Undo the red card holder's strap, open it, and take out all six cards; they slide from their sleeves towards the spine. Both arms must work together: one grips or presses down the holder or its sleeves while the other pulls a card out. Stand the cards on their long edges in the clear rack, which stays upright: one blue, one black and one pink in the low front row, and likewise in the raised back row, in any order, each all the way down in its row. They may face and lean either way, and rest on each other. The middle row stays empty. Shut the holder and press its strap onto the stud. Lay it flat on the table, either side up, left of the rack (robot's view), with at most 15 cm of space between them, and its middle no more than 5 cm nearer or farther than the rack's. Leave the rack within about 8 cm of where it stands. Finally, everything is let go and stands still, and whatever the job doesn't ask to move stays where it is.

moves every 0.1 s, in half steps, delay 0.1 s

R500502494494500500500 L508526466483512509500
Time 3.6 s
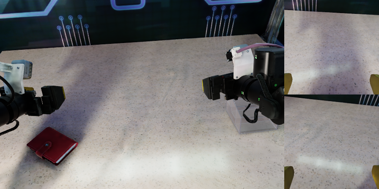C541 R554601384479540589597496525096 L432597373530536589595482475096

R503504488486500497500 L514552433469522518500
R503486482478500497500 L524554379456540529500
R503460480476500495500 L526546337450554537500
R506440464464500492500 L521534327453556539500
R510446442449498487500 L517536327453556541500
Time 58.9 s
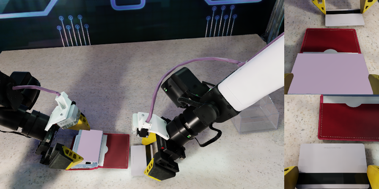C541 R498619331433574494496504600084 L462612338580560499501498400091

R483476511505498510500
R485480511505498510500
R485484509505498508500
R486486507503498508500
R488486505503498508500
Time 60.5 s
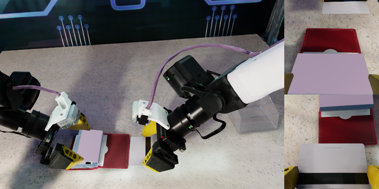C541 R500608332433574498508509599084 L462612338580560499501498400091

R631448516458564441500 L487514491490494529500
R648468531454566437500 L479510489486492561500
R658480540450566435500 L471508486482488589500
R662484542448566435500 L469498486485486613500
R660490542444566436500 L465490486488484626500
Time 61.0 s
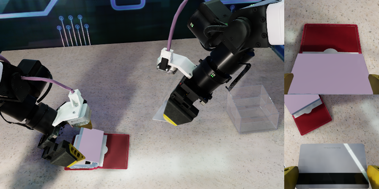C541 R520589348451587510551518584084 L464611338557582499500499400091

R658496536440566436500 L465484486492484630500
R656492532440566436500 L463478488496484630500
R652490533442564440500 L467488488494486632500
R648494531443564442500 L465494486496488634500
R643520519447560447500 L473498490498490624500
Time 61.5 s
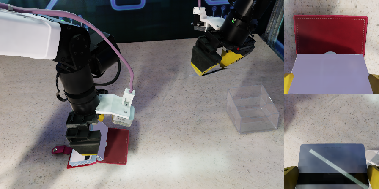C541 R543579368477597508585517549084 L472605339492600501499500400091

R638544503449556451500 L478496493501494612500
R629568480449550455500 L476498497501496586500
R620576473450546459500 L474500498500498562500
R594568468456532465500 L462496496499498544500
R570556466462520474500 L464494496498500532500
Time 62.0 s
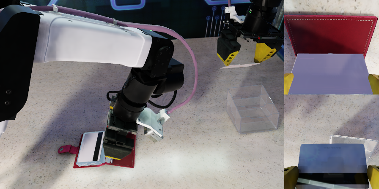C541 R562585375493600497598508518084 L478608339457590501499501400091

R544538463469510480500 L462496498498500528500
R530526462473504482500 L464498498496502526500
R524522461475500484500 L466500496497502524500
R522522461475500484500 L466500496497502524500
R522522461475498484500 L466500496497502524500
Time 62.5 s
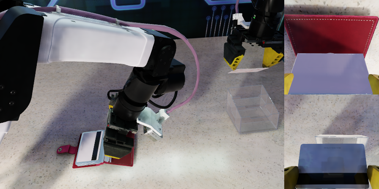C541 R567588375496600493599505511084 L478607339455589502500502400091

R522522461475498484500 L466500496497502524500
R518522463475498486500 L470500496497502522500
R514520469479498491500 L476498497497502516500
R507510476484500495500 L484496497497502510500
R503502484492500498500 L492494498
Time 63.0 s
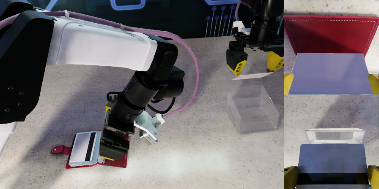C541 R570590371502599484599500511084 L474608339447585501499501400091

R501500490 L498498498
L500500500
hold
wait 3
R498510502
R500518504498500502500
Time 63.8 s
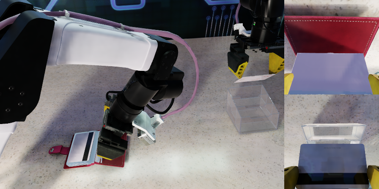C541 R570591370503598482599499511084 L473607339446584501499500400091

R500528506494502500500
R501536510494502500500
R501536510494502500500
R501526510
R501514512
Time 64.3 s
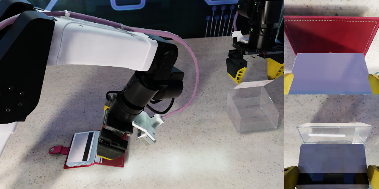C541 R570595369503597476599499510084 L473607339446584501499500400091

R501510512
R501510514
R501510514
R501508514
R501508510
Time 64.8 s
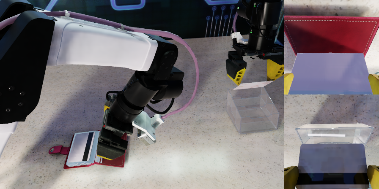C541 R570595370503597477599499510084 L473607339446584501499500400091

R502506506
R502502504
hold
hold
hold
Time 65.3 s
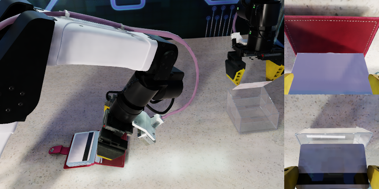C541 R570596370503597478600499510084 L473607339446584501499500400091

R500502500498500500504 L502500500500500498514
R500504500496500500500 L502500500500500498505
R502516502492500500500 L504498498498500496500
R502526504490500499500 L506498498
R502530504488500499500 L512484501497502484500
R502530504490500499500 L518470501498504472500
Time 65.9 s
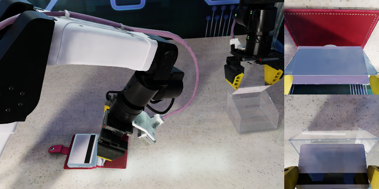C541 R570601370503596472600499510084 L474607338446584501498500400094

R502518506494498500500 L517456509499508448500
R500508506496498500500 L513440521503508426500
R500500506 L490442529506510406500
R500496508 L478454537509512394500
R500496506500498500514 L474492532511512394500
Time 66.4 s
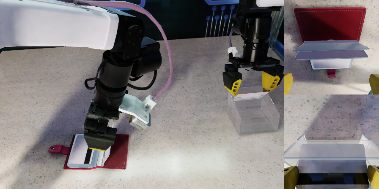C541 R570605370503594467600500510084 L471601339476597498497497400095

R500496506500498500512 L486518533515510395500
R500496506500498500508 L514542529516508405469
R500498504 L536550528515504413469
R500496502 L565538526516502429483
R500492500 L577524525518500443500
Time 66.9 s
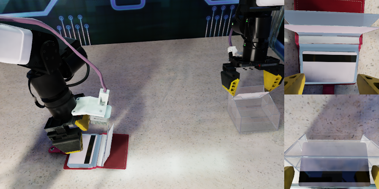C541 R570605370503595468600500509095 L462611338528596494500494400064

R498476502506498502500 L587508525517498457500
R496458504514496505500 L585508519512496469500
R472438502527486514500 L586508509505498476500
R448420501541474523500 L582510503503498482500
R405414486552454537500 L568504500501498484500
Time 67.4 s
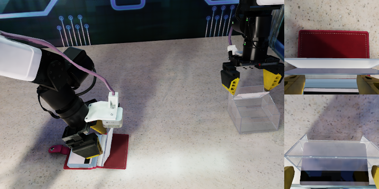C541 R570603371503596472599501513095 L474615339540592496498497400064

R362422471559436550500 L558496502503500484500
R332440460559422558500 L542466503504502474500
R322452455558418560500 L528440504504506464500
R322456461560418562500 L494416504507510444509
R322456463562420564500 L462396506513514427509
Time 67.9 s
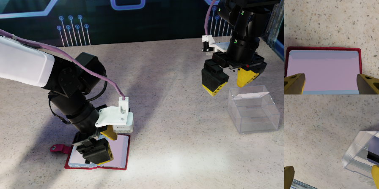C541 R547595361486599494585515551095 L479615337545589492495493400066

R320456463562418568500 L414412505515512417523
R318456461564418570500 L390442493515514415518
R316458459564416570500 L389490487511510423514
R316456455566416572500 L399518488508508428506
R316458459562424572500 L439538486503504446500
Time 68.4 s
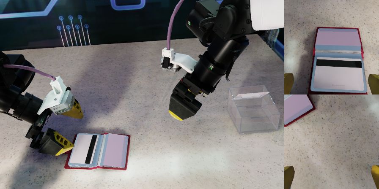C541 R515596347453588504538516591095 L453608342579561498498499400094

R320456463558432572500 L470536492504502460500
R323470477546450565500 L500508504510500475500
R326488487534466558500 L512494507507498482500
R346522492521480545500 L512486507507496488500
R366538494512488537500 L510484505505496490500
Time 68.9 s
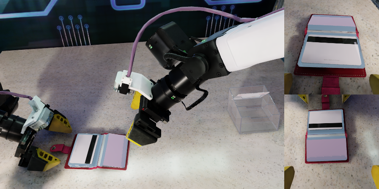C541 R485602340432573502506502600095 L449616340586550495496496400094

R402530496508494531500 L508486504505496490500
R426520499507496524500 L508486504505496490500
R450496503509498523500 L508486504505496490500
R464486502507498518500 L508486504505496490500
R472474502509498519500 L506488502504498492500
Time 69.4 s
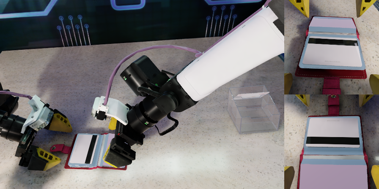C541 R476614338430571499503504600095 L449615340587549496497497400094

R476472501507498516500 L504492500504498494500
R478472501507496516500 L504496498
R478474499507496514500
R478474499507496514500
R478474499507496514500
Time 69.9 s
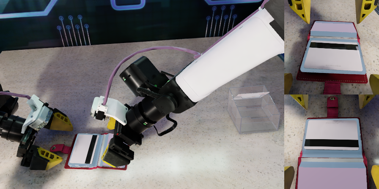C541 R475614339429570500503504600095 L450614340589546497498498400094

R480474499505498514500
R486478499505498512500
R492484498502498508500
R496488496
R498488496
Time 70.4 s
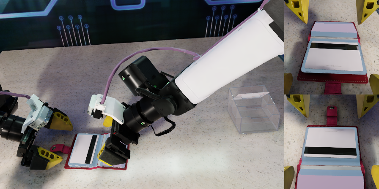C541 R472612339426567502503501600095 L450614340589546498498499400094

R498490496
R500492496
R500492498
R500492498
R500492500
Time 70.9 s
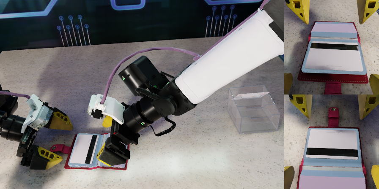C541 R472612338425566500502502600095 L450614340589546498498499400094

R500494500
R502494500
R502496500
hold
hold
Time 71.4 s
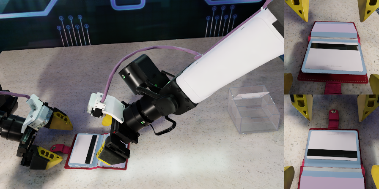C541 R472610339424565501502501600095 L450614340589546498498499400095

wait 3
R494504504500504500500
R488506507502506500500
R476516507502510500500
R465524508504512502500
R463536510504512500500
R467550512502512496500
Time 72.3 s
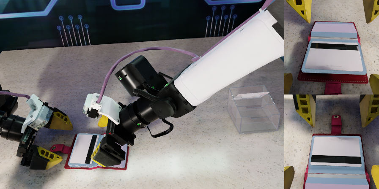C541 R468610336423563501503502600095 L450614340589546498498499400095

R477552517502512494500
R483542519504510494500
R487528521506508496500
R489522521506506498500
R489522521504506496500
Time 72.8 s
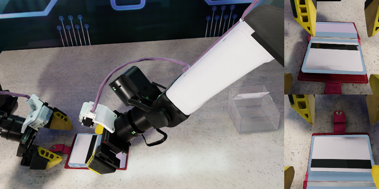C541 R467614335424565502505503600095 L450614340589546498498499400095

R489524519504506496500
R491524519504506496500
R491524519504506496500
R491516517504506498500
R489502515
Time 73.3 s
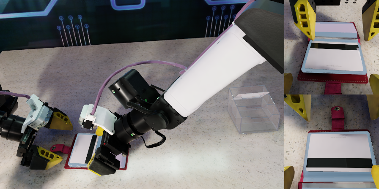C541 R467618337425566503506502600095 L450614340589546498498499400095

R493498510
R496498504
hold
hold
hold
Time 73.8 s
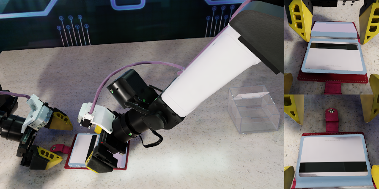C541 R466617338425565506508501600095 L450614340589546498498499400095

hold
R500502498498498500495
R500500498500498500495
R500500498500498500492
R500500498500498500492
R500498498500498500492
R500500498500498500493
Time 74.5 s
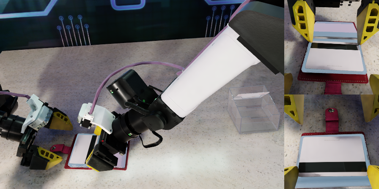C541 R466618338425566505508501600084 L450614340589546498498499400095

R500500498500498500495
R500500498500498500495
R500500498498500500506
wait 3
R498492500500498506500 L500500502
R496484500501498512500 L498500504
R502482498501498514500 L500500506500496500500
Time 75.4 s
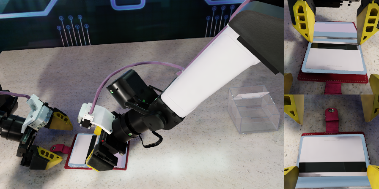C541 R465617338424565505507501600084 L450614340589546498498499400095

R510482497501498516500 L502502508500494500500
R518488493499500510500 L508502506502490500500
R524492493498500506500 L510502505502486500500
R522490495 L512500503502486500500
R520490497 L514498503502488498500
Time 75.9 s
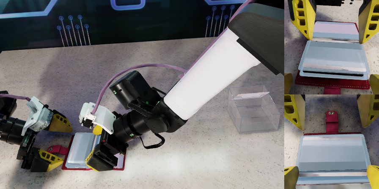C541 R465617338421561504506501600084 L451615339588548502504498400095

R518488497 L512498505502492498500
R516488497 L510498503502494496500
R516488497 L508496506
R516488497 L506496506
R512486497 L505494508
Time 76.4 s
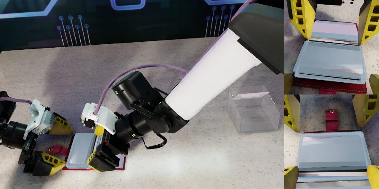C541 R466617337421561504506501600084 L452615338587549505507498400095

R506486498 L505494508
R500488500 L505494508
R500494500 L505494508
R498496500 L506494506
R498496500 L506494504
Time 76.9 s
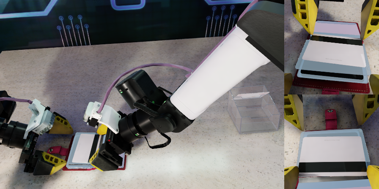C541 R468616337421561504506501600084 L452615338587548506507499400095

L504496502
L502496502
hold
hold
hold
